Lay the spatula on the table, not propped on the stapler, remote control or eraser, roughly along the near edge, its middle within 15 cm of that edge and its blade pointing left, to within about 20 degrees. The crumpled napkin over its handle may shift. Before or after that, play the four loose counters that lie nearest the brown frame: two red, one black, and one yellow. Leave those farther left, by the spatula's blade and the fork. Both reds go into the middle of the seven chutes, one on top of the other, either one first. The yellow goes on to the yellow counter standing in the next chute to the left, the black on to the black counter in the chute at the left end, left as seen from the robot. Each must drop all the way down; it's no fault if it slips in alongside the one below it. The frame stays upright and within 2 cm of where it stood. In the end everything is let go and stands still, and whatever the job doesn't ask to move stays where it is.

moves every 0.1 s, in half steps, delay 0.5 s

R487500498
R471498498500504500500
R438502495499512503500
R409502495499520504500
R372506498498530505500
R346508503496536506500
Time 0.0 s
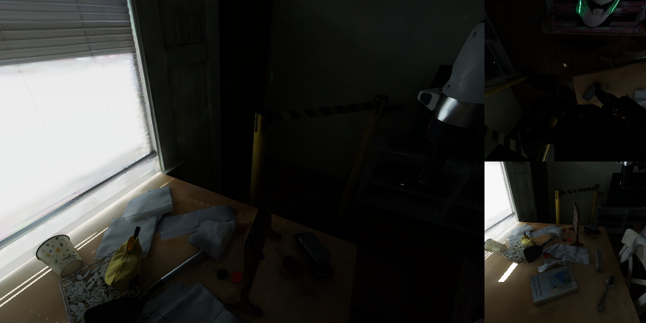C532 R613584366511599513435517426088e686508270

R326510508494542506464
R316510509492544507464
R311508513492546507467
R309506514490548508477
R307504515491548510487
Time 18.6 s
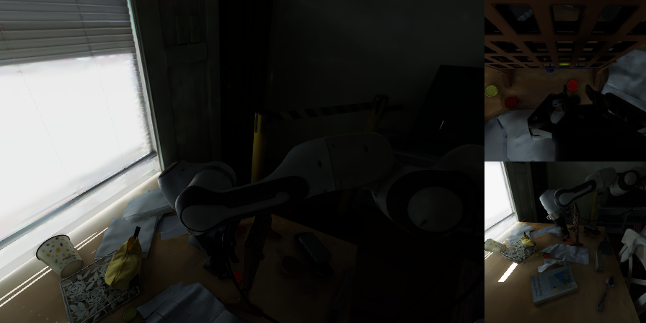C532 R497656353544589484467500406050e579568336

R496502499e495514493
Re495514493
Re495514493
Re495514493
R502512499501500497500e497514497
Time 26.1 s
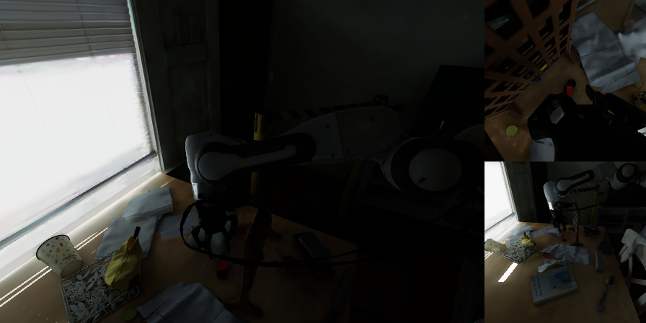C532 R487648359516589457409497460051e586560348

R491494486497510497500e499494496
R493492488499510496500
R494494489499508496500
R496496495501508496500
R497498497503506497500
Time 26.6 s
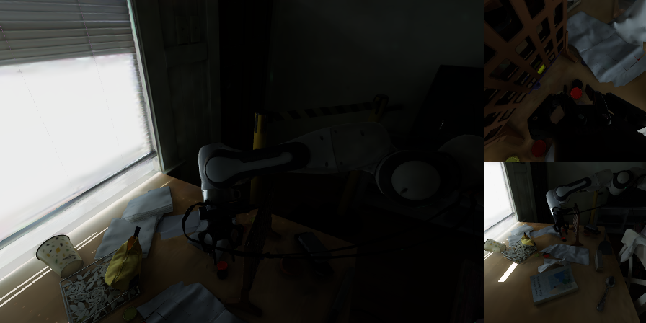C532 R490657359513583445403499476051e587569351

hold
hold
hold
hold
hold
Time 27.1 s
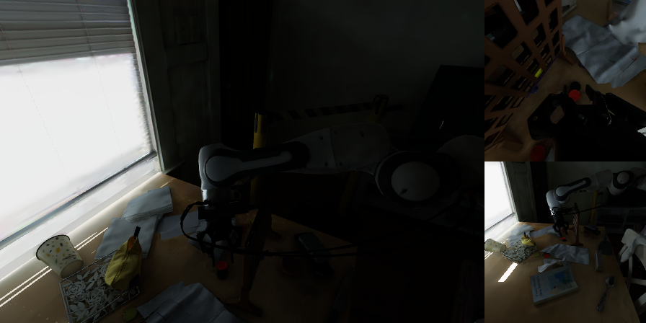C532 R489656358512581443402500479051e587569351

R506502498
R506502498
R506502498
R504500499
hold
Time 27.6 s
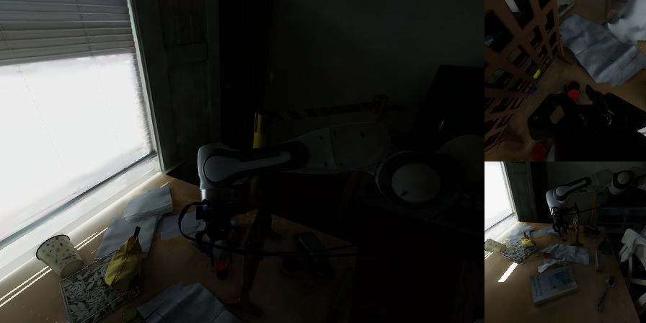C532 R488656358511582444402500480051e586568350

hold
hold
hold
hold
hold
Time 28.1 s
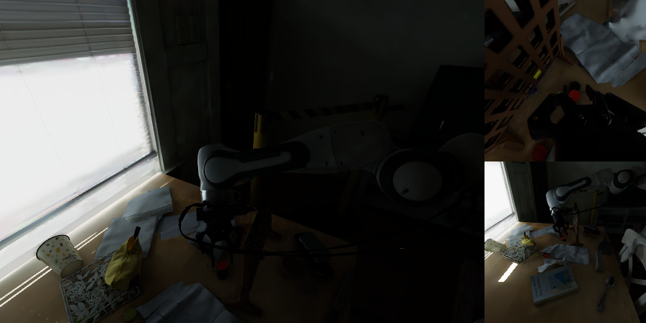C532 R489656358512582445402501480051e587567350

R495508493498498501500
R493518488498496501500
R493530481496494501500
R492544477496492501500
R493546481496492501500
R491542488499494503500
R492536496499496503495
R492530503501496504495
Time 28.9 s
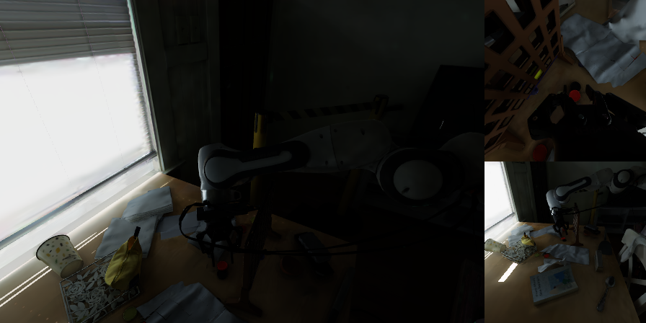C532 R489656357512582444402501480051e587568350

R489526506501498504493
R489528506
R489530506501498504493
R490532508
R488528509501498504494
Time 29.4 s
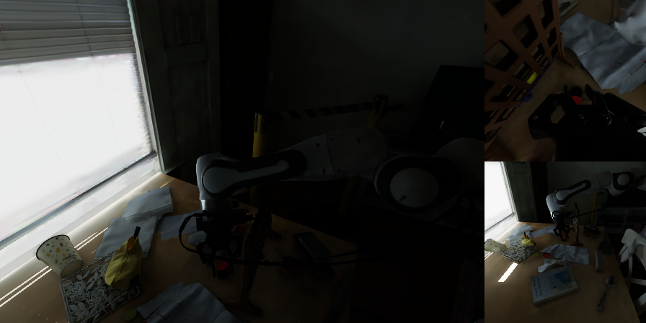C532 R490661353514581443403501478047e586570349

R488524509
R488520507
R491520505
R493520505
R493522505
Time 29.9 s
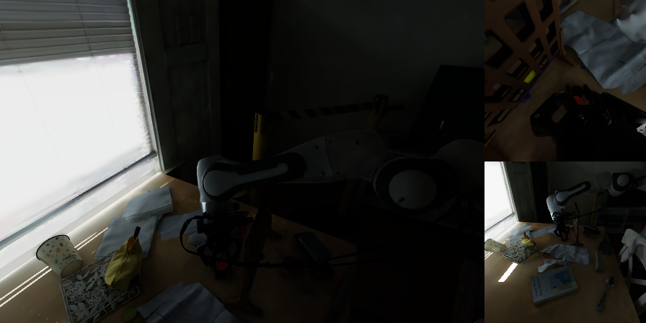C532 R490664353514581443402501478039e586572349

R494520506
R495520508
R495518510504500501489
R495518510504500501489
R498516511504500501469
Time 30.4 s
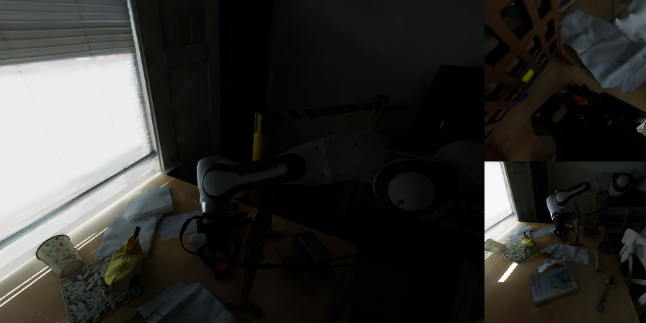C532 R489664353513581443403500477035e585573349

R498514513504500501470
R496498506504500501470
R491484499504500501470
R487472494
R485460493
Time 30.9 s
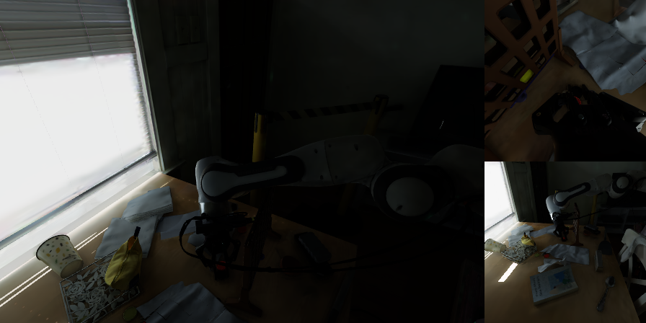C532 R488664352514581442403500477031e585575348

R484446502507500502490
R485432516511498500490
R487410535520490503490
R492392550532480505490
R497368546543470512490
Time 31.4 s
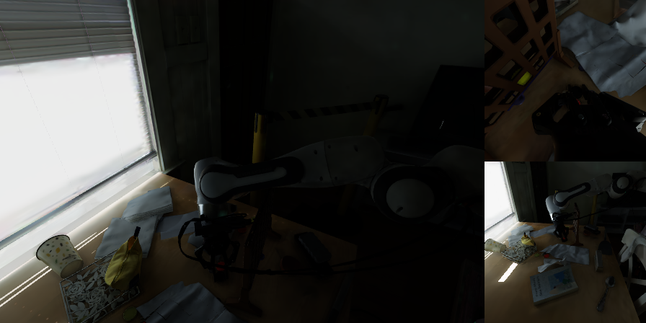C532 R488664350515580442403500475031e584574347

R505348537549462518490
R514338521552458526490
R528334507554458531490
R549338493553458534490
R580360473549456529490
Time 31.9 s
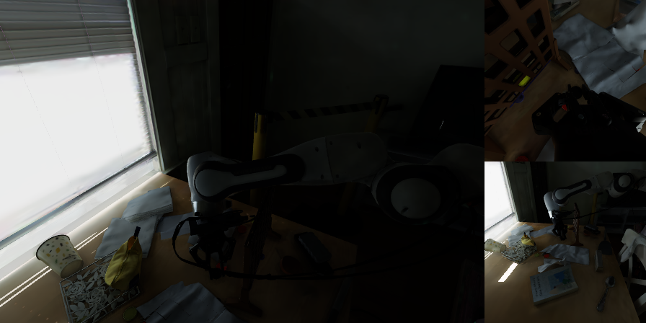C532 R485657350515585449405499469031e584569345

R616402450547454523490
R639446432547452519490e650296420
R656474431550450520490e659316406
R668484435552450521490
R685496448556452524490
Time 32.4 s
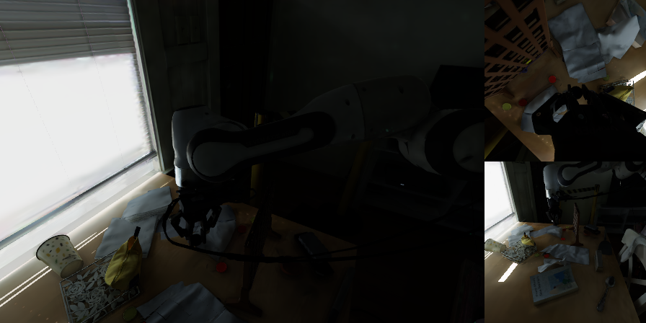C532 R472624355497598479415486448031e590540340

R699506457554452527490
R710528462549456525490
R711546466546460522490
R695554474538466518490
R661532482531470521490
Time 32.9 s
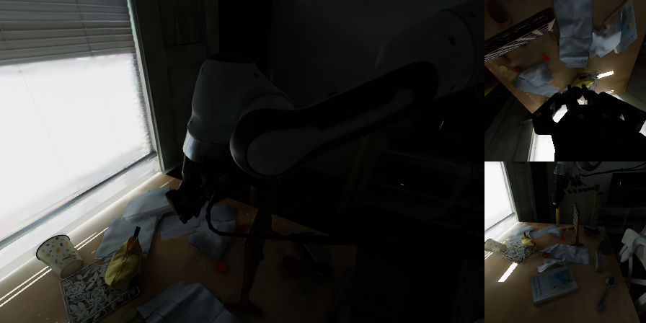C532 R472596347469595504437482424031e609511329

R609496496523480523490
R573474508521486522490
R544470510514494516490
R525474510510498511490
R513474512507500508490
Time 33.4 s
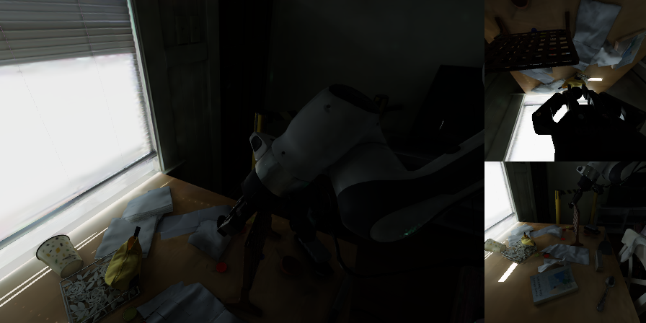C532 R495597339448584514464493407031e631496314

R507474512507500508490
R505472513507500508490
R505472513507500508490
R505472513506500506490
R503470514506500506490
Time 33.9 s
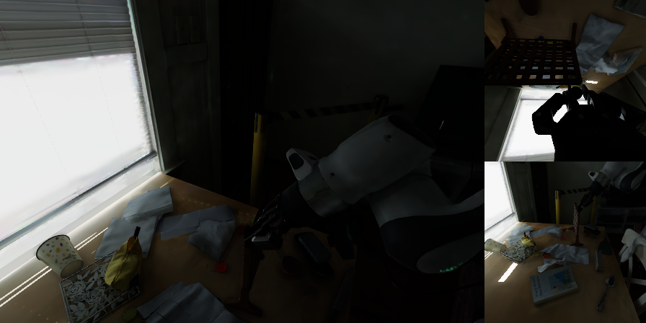C532 R506601337440579515472497404031e638494309

R502470512506500506490
R502470512506500506490
R505474513506500504490
R506480511505500502490
R506488506
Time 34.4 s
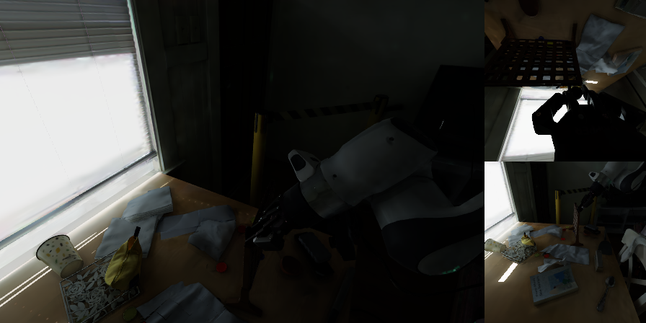C532 R507601337440579515472497404031e638494308

R505496502
hold
hold
R498504501
R496502501
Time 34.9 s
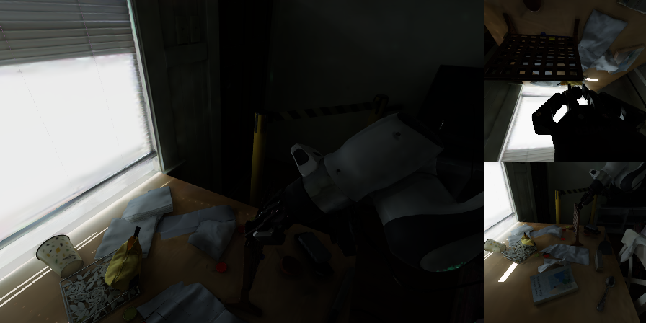C532 R507598338438577517473499404031e639494307

R496502499
R496502499
R496502499
R496502499
R496502499
R496502499
R496502499
R496502499
R496502499
R496500499
R496500499
R496498499
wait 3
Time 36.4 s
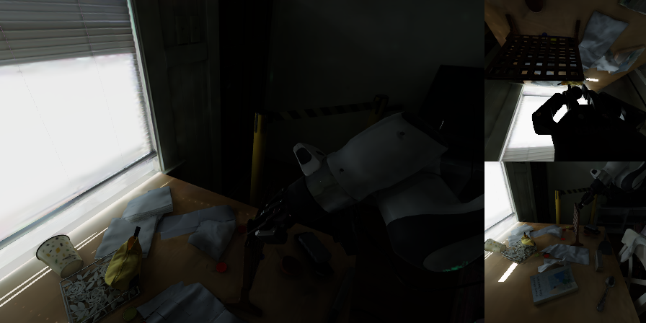C532 R507598339438577517472500404031e640494306

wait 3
R500504500
R499508498
R499512498
R500514500
R498516501
R497516499
R497514499
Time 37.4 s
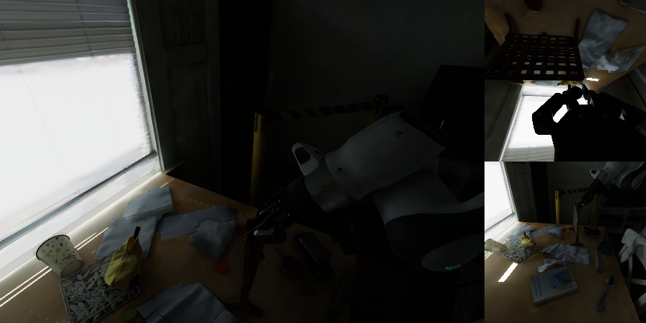C532 R507597339438577517472499404031e640494307

R497514497
R497510497
R497506497
R497502497
R498500494
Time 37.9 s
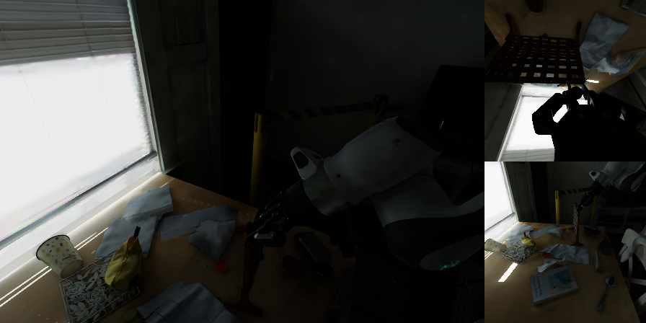C532 R507600339439577517473500404031e638494308

R500500494
R500500494
hold
hold
hold
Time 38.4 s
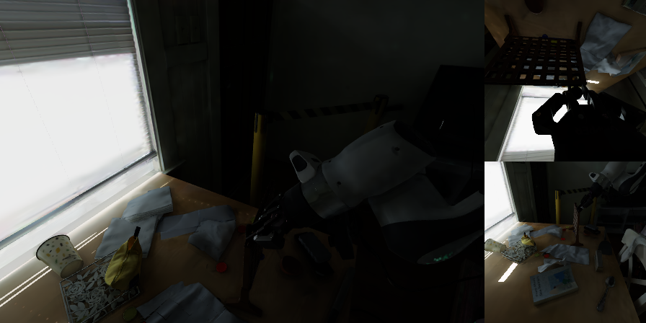C532 R507602339439577517473500404031e637494310

hold
hold
hold
hold
R501500502
